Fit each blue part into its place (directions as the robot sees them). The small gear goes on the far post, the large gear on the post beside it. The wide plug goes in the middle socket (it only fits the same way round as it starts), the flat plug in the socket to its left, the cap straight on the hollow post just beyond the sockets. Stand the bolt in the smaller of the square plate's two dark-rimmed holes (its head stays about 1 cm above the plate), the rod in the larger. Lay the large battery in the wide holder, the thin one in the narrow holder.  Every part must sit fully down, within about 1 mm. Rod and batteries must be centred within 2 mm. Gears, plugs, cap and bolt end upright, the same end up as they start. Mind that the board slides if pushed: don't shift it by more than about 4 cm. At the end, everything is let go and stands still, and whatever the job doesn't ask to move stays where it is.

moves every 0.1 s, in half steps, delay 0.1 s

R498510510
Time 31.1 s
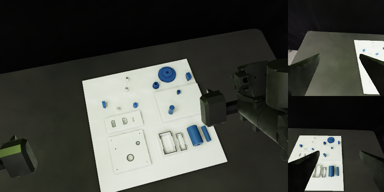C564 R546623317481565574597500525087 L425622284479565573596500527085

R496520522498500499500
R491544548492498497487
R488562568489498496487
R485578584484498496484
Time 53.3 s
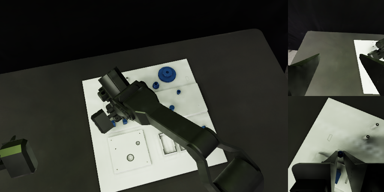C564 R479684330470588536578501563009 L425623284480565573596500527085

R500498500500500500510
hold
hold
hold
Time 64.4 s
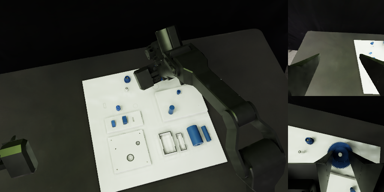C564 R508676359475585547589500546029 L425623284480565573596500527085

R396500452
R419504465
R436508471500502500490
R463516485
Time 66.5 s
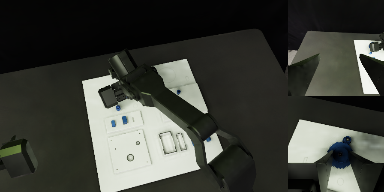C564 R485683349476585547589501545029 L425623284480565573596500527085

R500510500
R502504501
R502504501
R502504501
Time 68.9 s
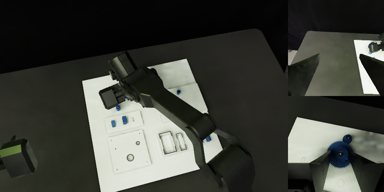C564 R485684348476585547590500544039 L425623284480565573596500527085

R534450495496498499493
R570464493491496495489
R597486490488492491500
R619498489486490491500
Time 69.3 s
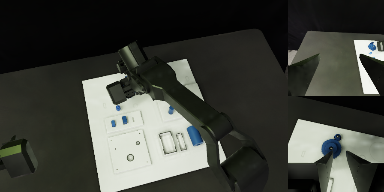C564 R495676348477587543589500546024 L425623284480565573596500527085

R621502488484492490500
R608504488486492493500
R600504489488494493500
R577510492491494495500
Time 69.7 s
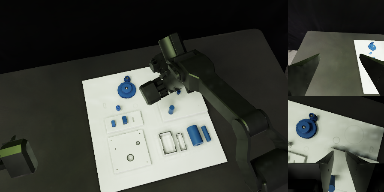C564 R518676346481593533586500551025 L425623284480565573596500527085

R560512494495496496500
R530514498
R513518498
R502508501
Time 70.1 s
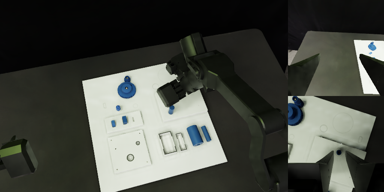C564 R528679344482594529585500553025 L425623284480565573596500527085

hold
hold
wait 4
R498508499
R498516499
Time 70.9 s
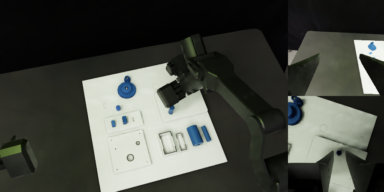C564 R528679345481594529585500553025 L425623284480565573596500527085

R498522499
R498522499
R500518500
R500512500
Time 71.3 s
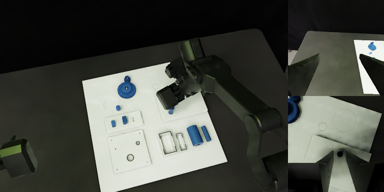C564 R528684344481594529585500553025 L425623284480565573596500527085

R501504498500500500475
R501502498500500500475
R501502498498500499490
R498502499498500499492
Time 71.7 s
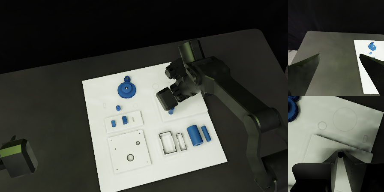C564 R528684344481594529585500553009 L425623284480565573596500527085

R498498499500500500492
R502500501500500500492
R501486498
R498470499
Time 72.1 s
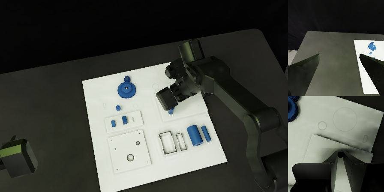C564 R528684344481594529585501553009 L425623284480565573596500527085

R497442497
R496426492
R480438472499500497492
R464464453
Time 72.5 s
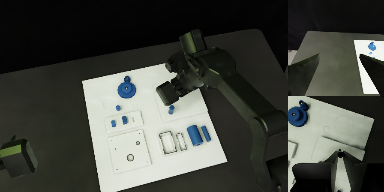C564 R527673343481594528585501553009 L425623284480565573596500527085

R440488425495500496492
R427500408493500495492
R420502397491500495492
R420504397492500493492
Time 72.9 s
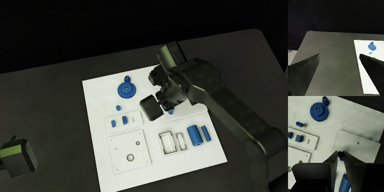C564 R514670328484596525584500554009 L425623284480565573596500527085

R424500403494500494492
R428500410493500495492
R445512429495502496492
R456522446497502497492
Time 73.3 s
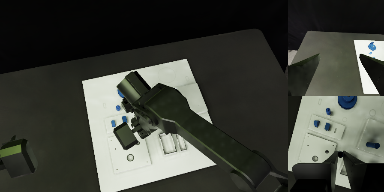C564 R500670309489597521584498554009 L425623284480565573596500527085

R474542467
R485556482497500497492
R496548494
R498530499
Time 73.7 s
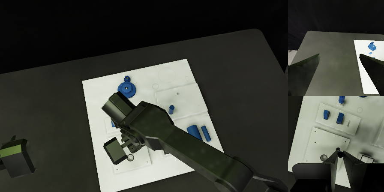C564 R495678302491598519584497554009 L425623284480565573596500527085

R500510500
R500504500
hold
hold
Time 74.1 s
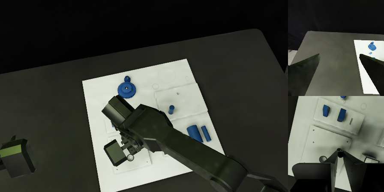C564 R495681302491598519584497554009 L425623284480565573596500527085

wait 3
R497504501
R499508502
R500508500
R500508500
R499506497
R500504500
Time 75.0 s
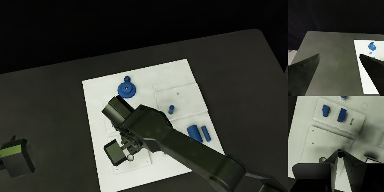C564 R494682303491598519584497554009 L425623284480565573596500527085

R500504500503500503492
R500504500506500506492
R501506498509500510492
R502502501512502513492
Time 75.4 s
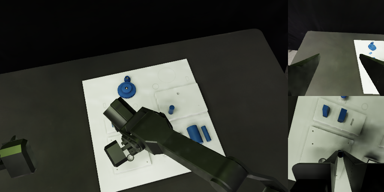C564 R494683303488597522584498554009 L425623284480565573596500527085

R503504499511500510492
R501506498507500509492
R500508500
R500510500
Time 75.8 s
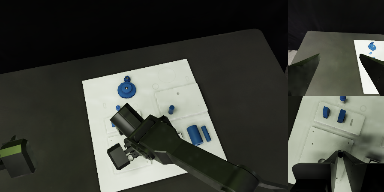C564 R495684302482594528585500553009 L425623284480565573596500527085

R499504502
hold
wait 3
R500502500500500500514
R501502498500500500510
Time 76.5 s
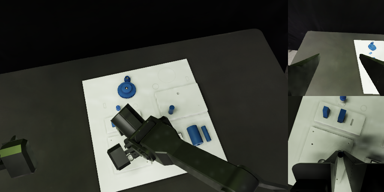C564 R495684302481594529585501553009 L425623284480565573596500527085

R500500500500500500509
hold
hold
hold
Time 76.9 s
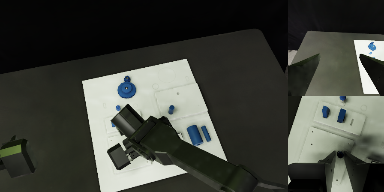C564 R495685302481594529585501553017 L425623284480565573596500527085

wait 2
R501484498
R501468498
R508458501498500499513
R518460502497502497513
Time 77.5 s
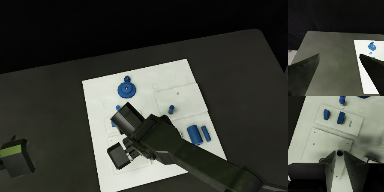C564 R495681302481594529585501553021 L425623284480565573596500527085

R557472506491508495517
R590484509488514493510
R619498513480522491506
R629502513476524489500
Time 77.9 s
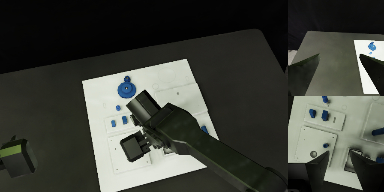C564 R508675304487596523589501546043 L425623284480565573596500527085

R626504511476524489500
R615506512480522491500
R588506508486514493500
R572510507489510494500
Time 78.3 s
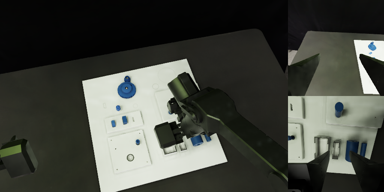C564 R534676307497600509596500529042 L425623284480565573596500527085

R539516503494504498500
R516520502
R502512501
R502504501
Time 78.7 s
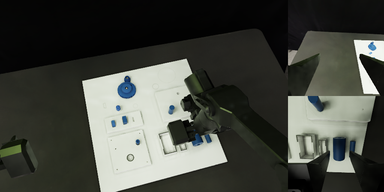C564 R539678307498600507596500528042 L425623284480565573596500527085

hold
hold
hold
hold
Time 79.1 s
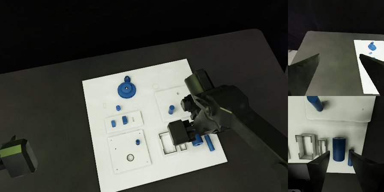C564 R539679307498600507596500528042 L425623284480565573596500527085

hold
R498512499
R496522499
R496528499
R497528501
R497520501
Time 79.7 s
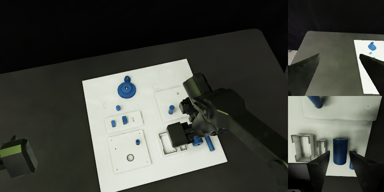C564 R539683307498600507596500529042 L425623284480565573596500527085

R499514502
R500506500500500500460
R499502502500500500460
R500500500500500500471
